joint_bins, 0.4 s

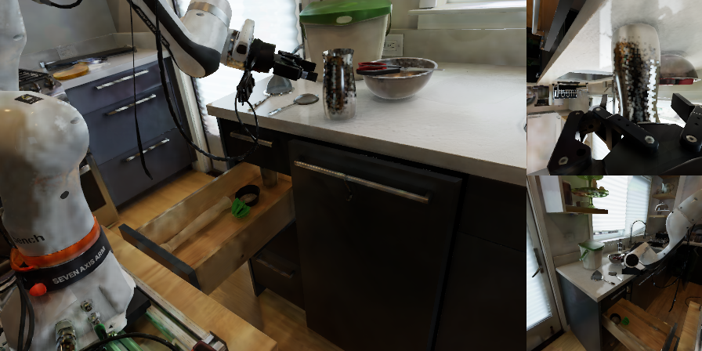R joints 15 11 -6 -127 -93 124 133, 639 -73 119, 54 -76 -37, 81 58 -1, 88. Camera -87 -564 360, 61 61 -51, 65 -75 -13

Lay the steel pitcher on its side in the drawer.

126 138 122 136 118 132 134 255
